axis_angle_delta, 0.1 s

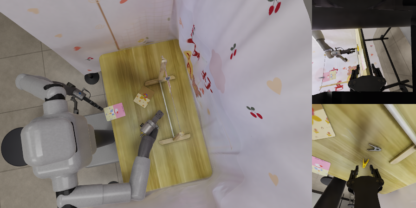R 356 -1 55, -10 0 -100, 65 -76 -6, 45. L 73 198 7, 71 -68 -18, -14 11 -98, 47. Camera 419 -20 1446, 3 12 -99, 98 -19 0

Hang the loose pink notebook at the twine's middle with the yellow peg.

right position: 0.3 0.0 0.0; rotation: -0.98 0.14 0.12 0.8; gripper: 4.6
left position: 0.3 0.0 0.0; rotation: 0.28 -0.64 -0.71 1.1; gripper: 4.8
